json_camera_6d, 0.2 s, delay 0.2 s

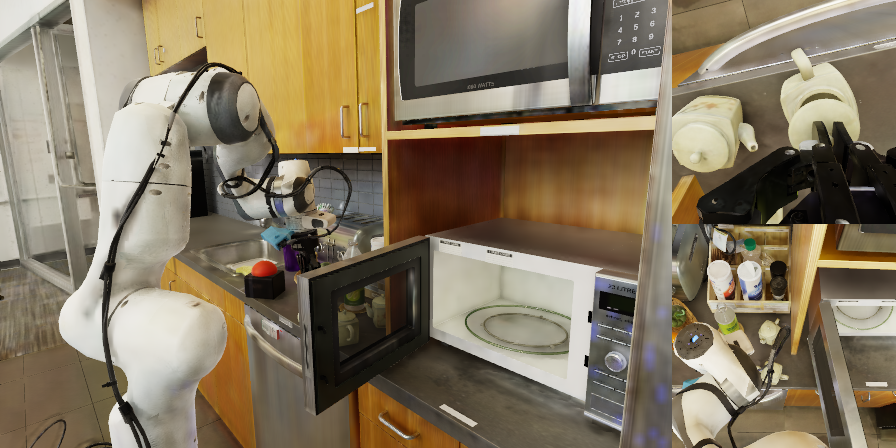R -65 171 1153, 14 96 23, -39 -16 91, 10. Camera 504, -4 -98 -19
{"arm": {"position": [-0.065, 0.171, 1.153], "rotation": [-0.909, 0.213, -0.358, -0.394, -0.157, 0.906], "gripper": 0.010}}

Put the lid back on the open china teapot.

{"arm": {"position": [-0.063, 0.184, 1.160], "rotation": [-0.908, 0.212, -0.362, -0.397, -0.155, 0.905], "gripper": 0.000}}
